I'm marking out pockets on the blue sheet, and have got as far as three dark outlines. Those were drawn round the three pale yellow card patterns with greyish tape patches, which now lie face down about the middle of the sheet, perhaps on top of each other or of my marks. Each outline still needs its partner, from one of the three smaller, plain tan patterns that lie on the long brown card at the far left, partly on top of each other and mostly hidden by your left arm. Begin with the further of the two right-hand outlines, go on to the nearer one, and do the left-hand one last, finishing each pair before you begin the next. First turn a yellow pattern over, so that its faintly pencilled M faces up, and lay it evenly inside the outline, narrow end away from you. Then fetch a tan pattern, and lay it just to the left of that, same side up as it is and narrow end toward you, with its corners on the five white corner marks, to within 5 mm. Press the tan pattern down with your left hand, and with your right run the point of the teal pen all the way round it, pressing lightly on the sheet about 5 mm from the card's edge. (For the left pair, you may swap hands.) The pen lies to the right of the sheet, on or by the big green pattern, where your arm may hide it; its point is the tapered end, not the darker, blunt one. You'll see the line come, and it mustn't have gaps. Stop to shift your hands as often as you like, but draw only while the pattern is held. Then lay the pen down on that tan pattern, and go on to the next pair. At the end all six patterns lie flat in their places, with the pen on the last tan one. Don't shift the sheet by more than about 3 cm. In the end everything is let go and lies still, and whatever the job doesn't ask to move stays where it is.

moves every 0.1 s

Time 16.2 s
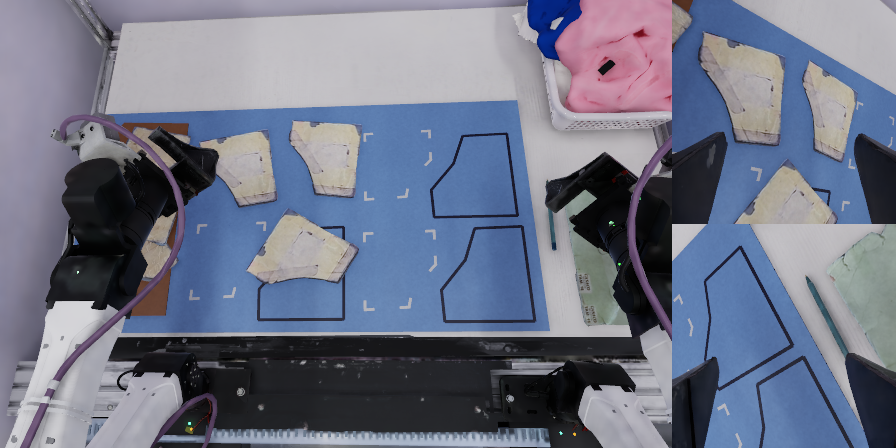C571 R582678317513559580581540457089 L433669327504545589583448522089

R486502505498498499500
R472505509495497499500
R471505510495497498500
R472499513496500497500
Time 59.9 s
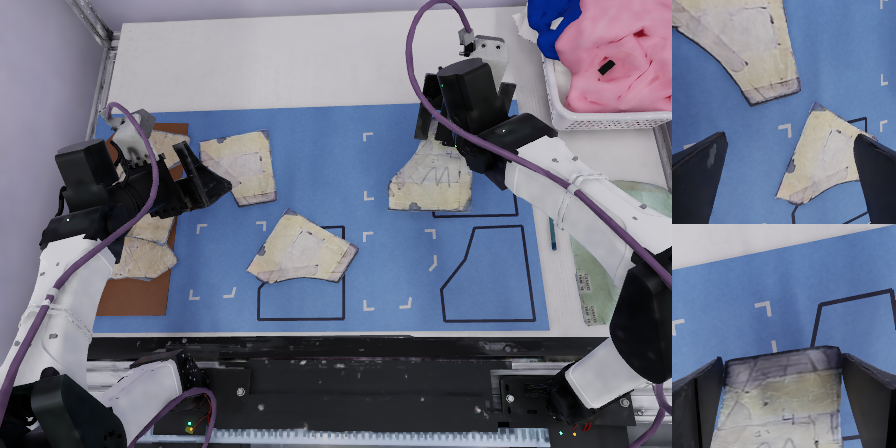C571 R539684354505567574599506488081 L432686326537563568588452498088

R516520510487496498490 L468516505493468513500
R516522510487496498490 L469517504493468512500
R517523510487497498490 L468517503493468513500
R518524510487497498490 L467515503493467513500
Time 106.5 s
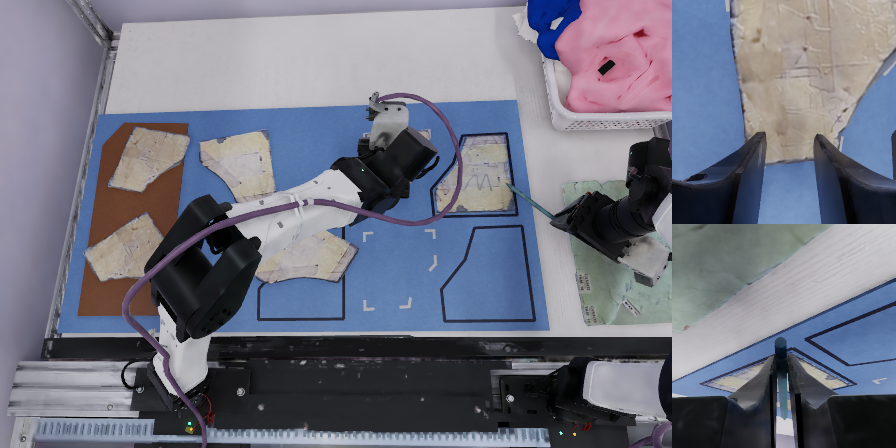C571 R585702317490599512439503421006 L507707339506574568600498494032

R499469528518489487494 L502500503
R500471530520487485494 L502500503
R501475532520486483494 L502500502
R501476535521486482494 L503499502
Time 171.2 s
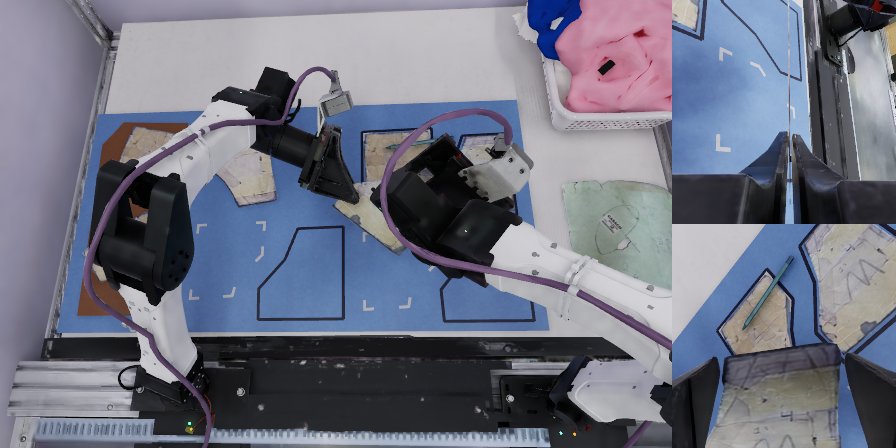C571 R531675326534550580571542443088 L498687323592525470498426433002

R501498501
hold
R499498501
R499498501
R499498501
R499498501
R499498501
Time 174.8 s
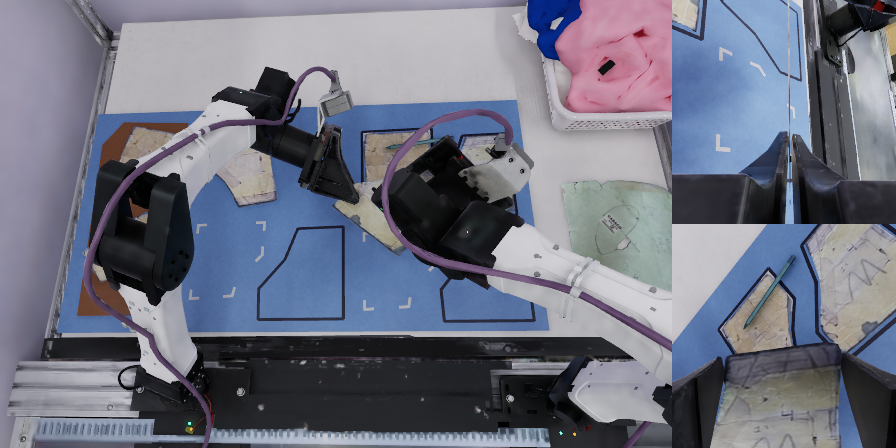C571 R531675326533549580571543444082 L498687323592525470498426433002

R500500500500500501493
R500500500500500501493
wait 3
L500500500500500500524
L500500500500500500524
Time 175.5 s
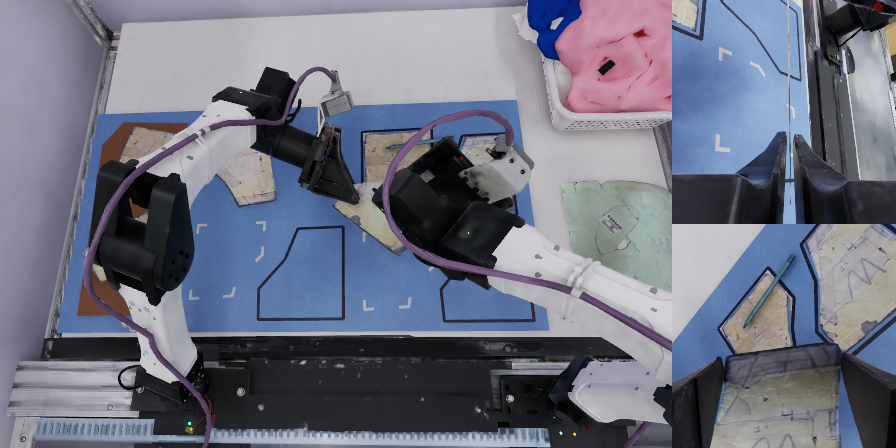C571 R531676326533550580571543444082 L498687323592525469498426433014

L500500500500499500521
R500498502
R500498502
R500498502
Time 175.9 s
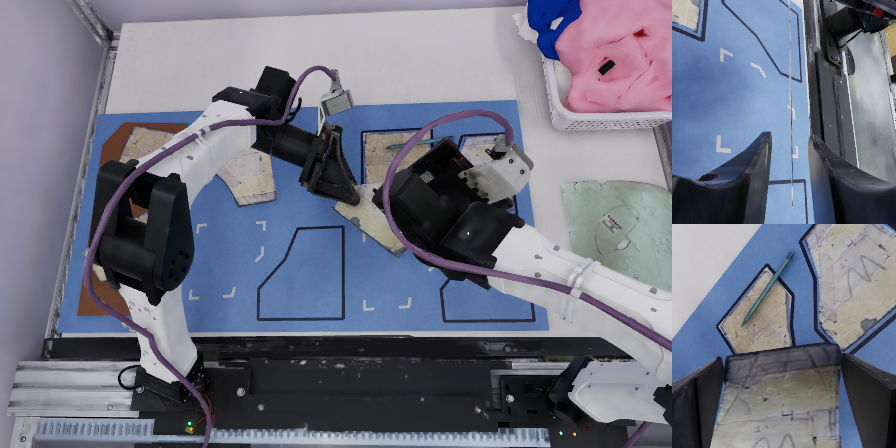C571 R531676326532551580571543444082 L498687323592525470499426433025

R500498502 L499500498
R500498502 L494498500500500500540
R500498502 L489495502500500500540
R506499500 L477492507501501499529
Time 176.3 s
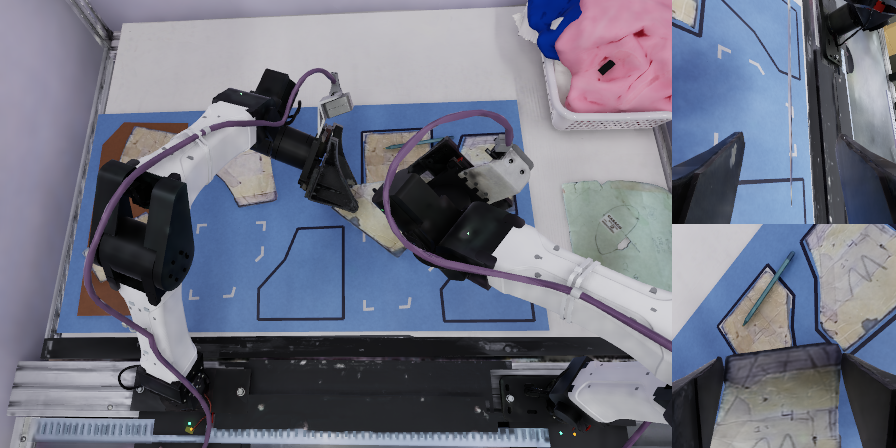C571 R531676326532550580571543444082 L498687322592525469498425434064

R512501497 L466489513
R518505493497497499490 L456493518501498501524
R521509489493493498490 L451498513499495503523
R519511488489490497490 L453500507499495504517
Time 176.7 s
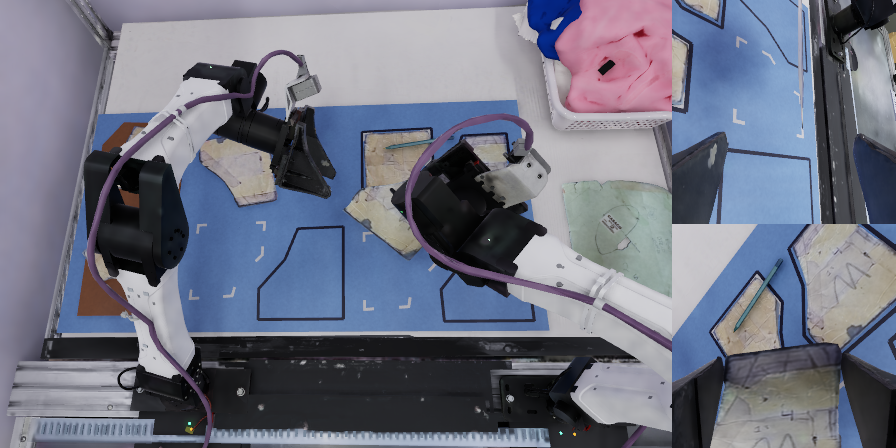C571 R537676324532552579571543444082 L486684329593525475501427432088

R512513489487487496490 L454502507502493507500
R507516490485484496490 L453505508504492509500
R504519491484483495490 L451507509505490511500
R502516492487486496490 L463504504505493509500
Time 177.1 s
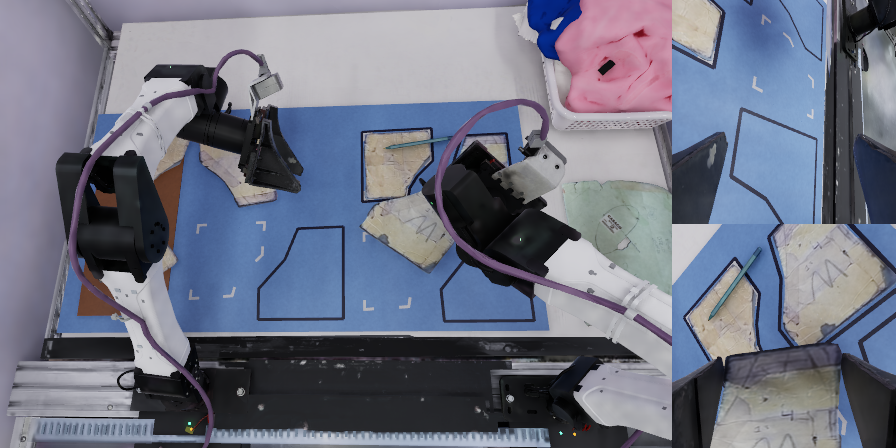C571 R541679322525560576576536446082 L472686332594530484512427433088

R500515492488485496490 L463502505507492510500
R501516491487483496490 L462503506508491511500
R504517491486483495490 L457506507507488513500
R505517492486482495490 L450507511507486514500
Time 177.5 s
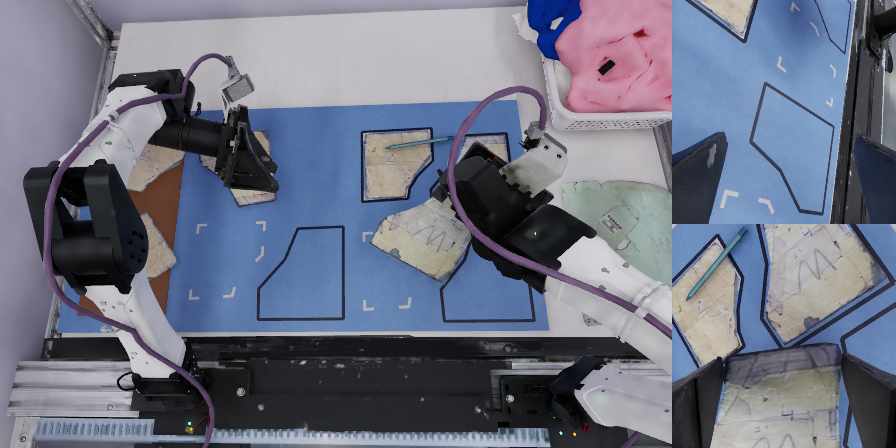C571 R544682321519567572583529451081 L461687334593537496524431431088

R504517491485480495490 L449507512508485515500
R504518490485480495490 L453508511507487515500
R505519489485480494490 L452510509506486515500
R505521487485479494490 L451510510506486516500
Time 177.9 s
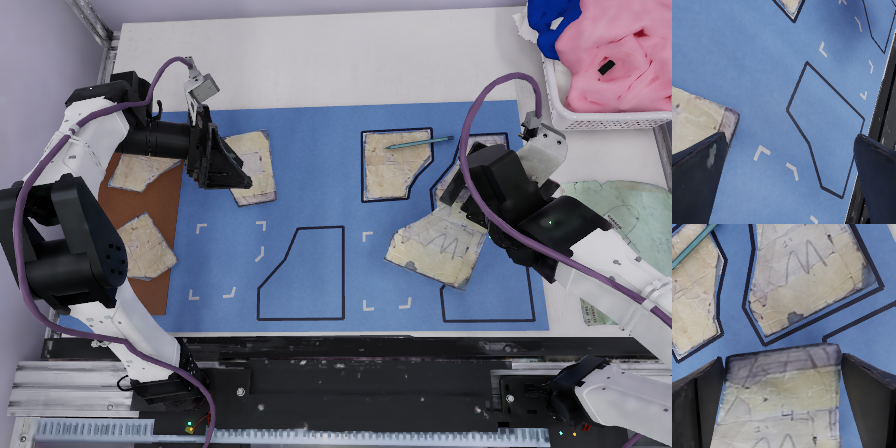C571 R546684320512574567589521460081 L447689337588546511541439432088

R505521487485479494490 L453510509506486515500
R507524486485479493490 L451510510506486516500
R508526486485478492490 L450510510507486516500
R508528486485479492490 L452510509506487516500
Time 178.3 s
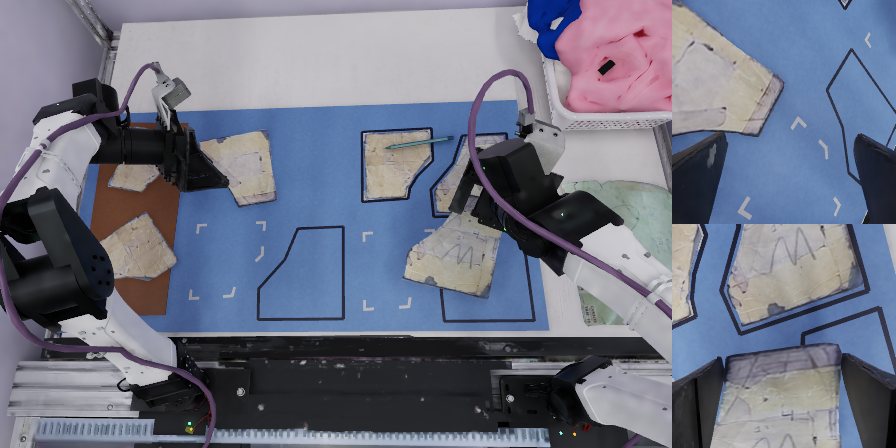C571 R550688319506579561595514472081 L434691339580555525556447437088

R510533486484479491490 L450510509506486517500
R511537485484479491490 L449510510506486517500
R511538485485479491490 L451510509506486517500
R508540487488482492490 L448510510506486517500
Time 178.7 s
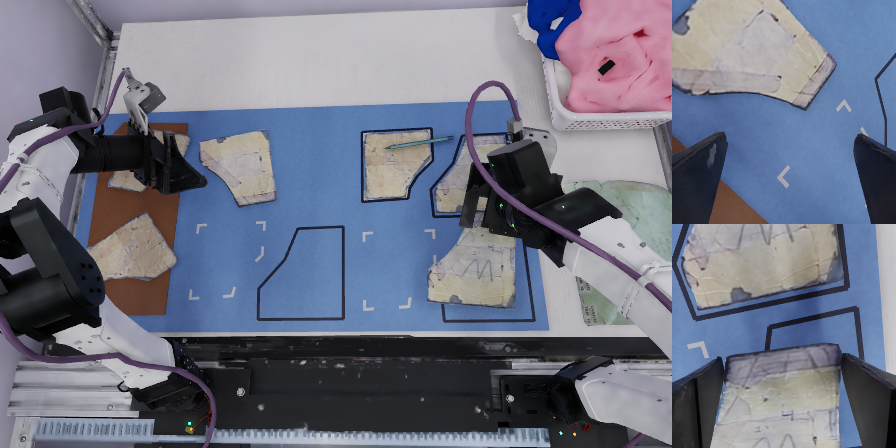C571 R555696315505586551599503485081 L421694340569562538570457443088

R505540492492484494490 L447511510507486518500
R502540496494487496490 L447510510507486518500
R500529499496490498490 L446511510507486518500
R497516502498493500490 L444510511507486519500
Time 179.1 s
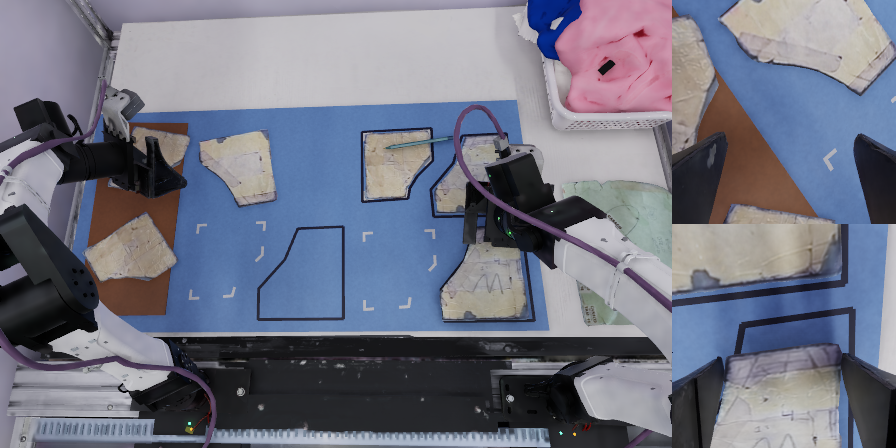C571 R557706313506589546600497494081 L407698342556567548581469450088

R495506504500494501490 L444510511508487519500
R495505502500496501490 L443512510508487519500
R496505500499496501490 L445513510508488519500
R497506499498497501490 L449512510508489518500
